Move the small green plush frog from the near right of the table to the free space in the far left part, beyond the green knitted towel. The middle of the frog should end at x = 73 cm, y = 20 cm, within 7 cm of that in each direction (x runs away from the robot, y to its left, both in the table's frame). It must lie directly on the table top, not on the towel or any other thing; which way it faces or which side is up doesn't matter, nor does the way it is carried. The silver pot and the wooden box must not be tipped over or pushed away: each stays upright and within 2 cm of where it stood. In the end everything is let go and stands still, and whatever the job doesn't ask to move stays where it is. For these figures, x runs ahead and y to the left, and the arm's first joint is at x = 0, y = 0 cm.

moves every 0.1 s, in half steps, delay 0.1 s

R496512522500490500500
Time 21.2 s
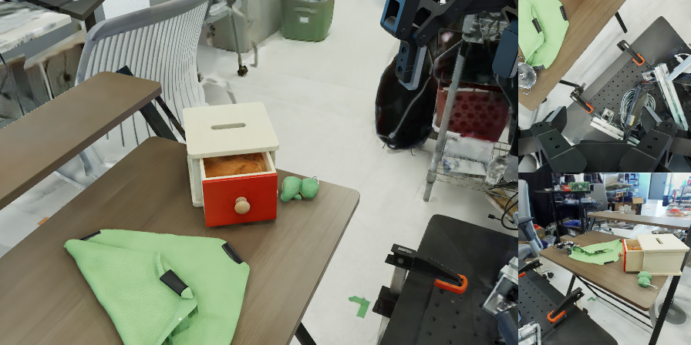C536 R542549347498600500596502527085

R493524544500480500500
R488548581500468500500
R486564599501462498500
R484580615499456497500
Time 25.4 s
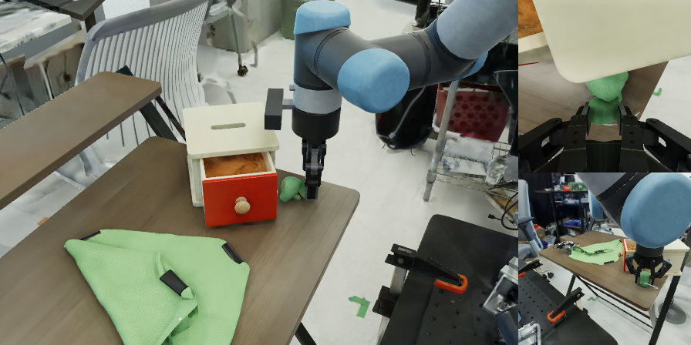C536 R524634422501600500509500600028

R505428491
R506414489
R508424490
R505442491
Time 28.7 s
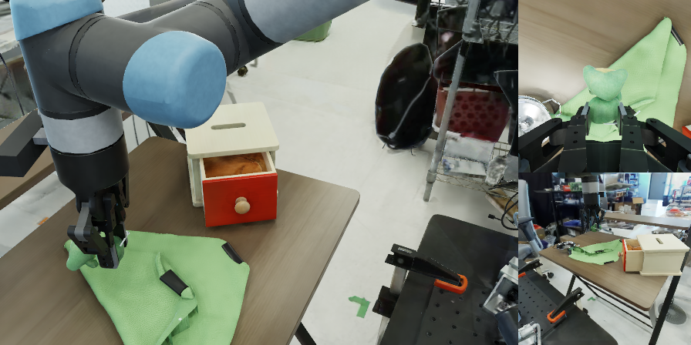C536 R454612360500600500509500600028

R401574445
R428578459
R447576470
R476562485
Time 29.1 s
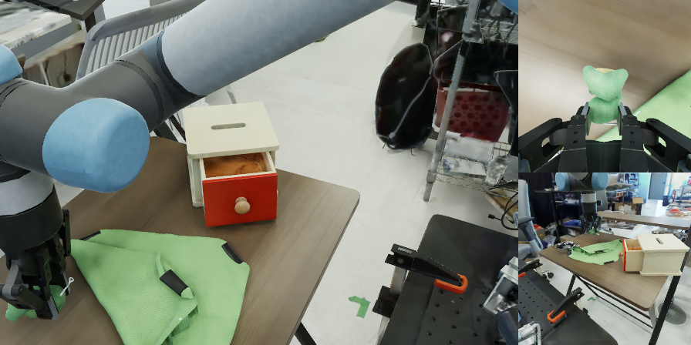C536 R439622352500600500509500600028

R484550490
R495538496
R496536494
R498524495
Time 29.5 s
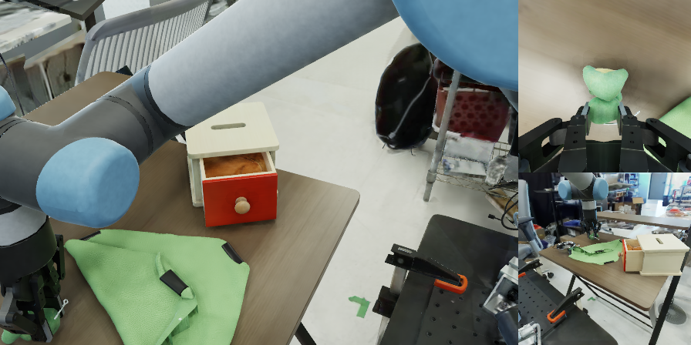C536 R436631351500600500509500600028

R499516496
R501508496
R501508496
R501506498
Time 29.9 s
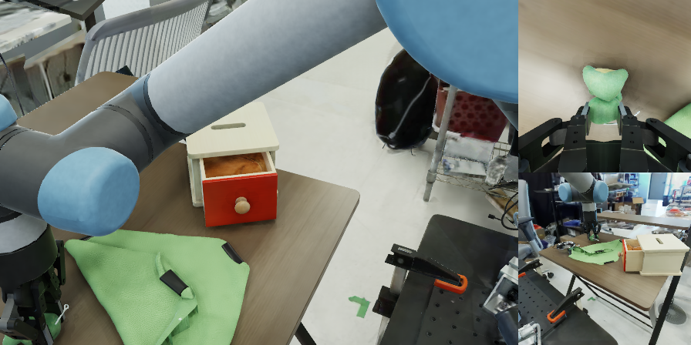C536 R435633350500600500509500600028

R501504498
hold
hold
hold
R500500500499498502540
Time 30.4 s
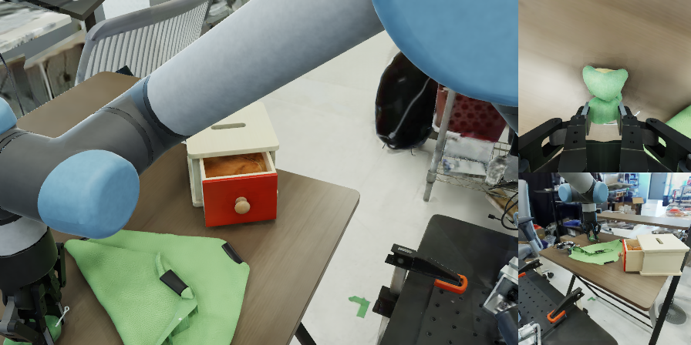C536 R435634350501600500509500600028

R500500500499498502540
R500498500500500500540
R499494502500500500540
R499476502500500500536
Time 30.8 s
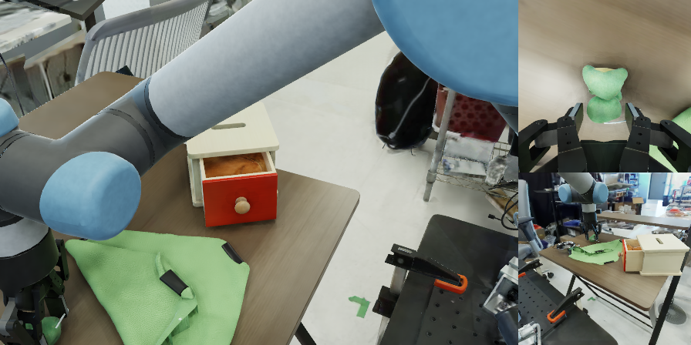C536 R436634350500600500509500600054

R500460500500500500524
R504426499500500500512
R508406496
R513400492
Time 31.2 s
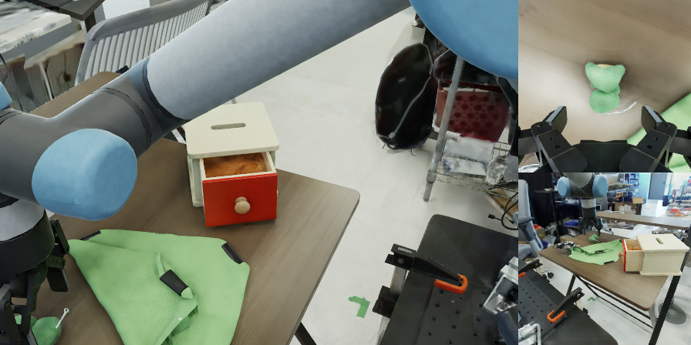C536 R436626350501600500508500600084

R517412489
R517436489
R516452491
R510476495
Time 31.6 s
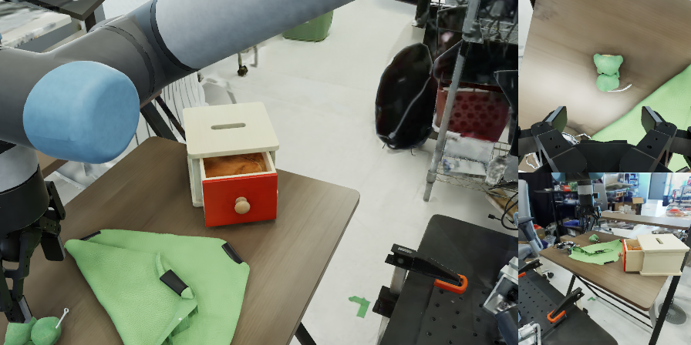C536 R439613348501600500508500600084

R505486498
R500494500
R500496500
hold
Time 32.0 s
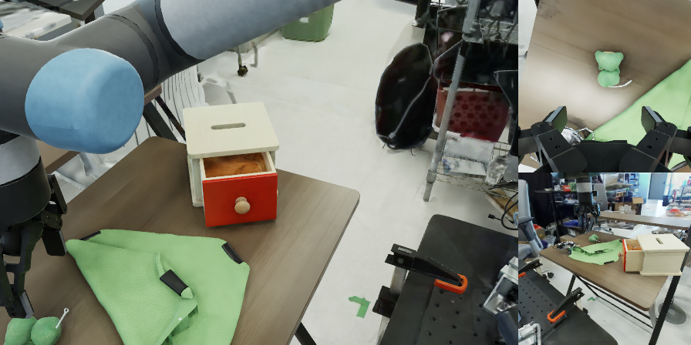C536 R440611348500600500508500600084

hold
hold
hold
hold
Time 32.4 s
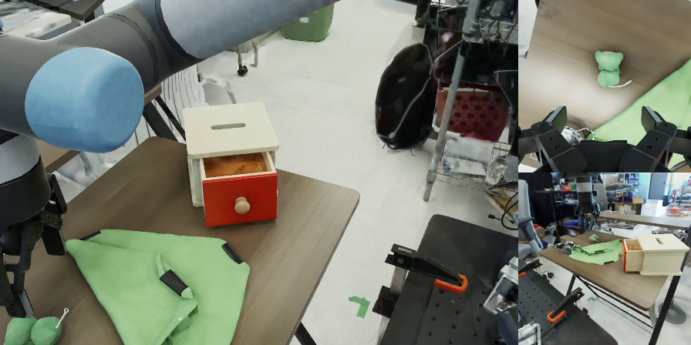C536 R440610348500600500508500600084

hold
hold
hold
hold
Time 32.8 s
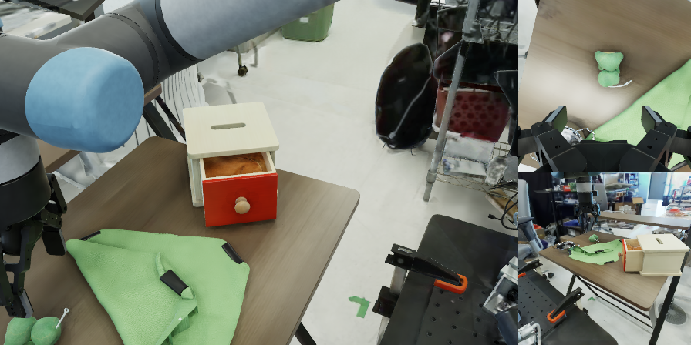C536 R440610348500600500508500600084

hold
hold
hold
hold
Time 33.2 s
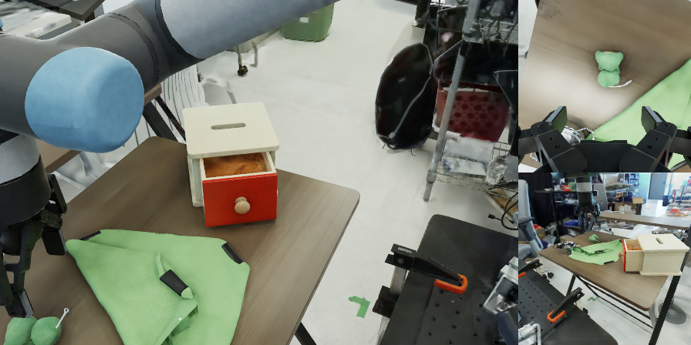C536 R440610348500600500508500600084

done
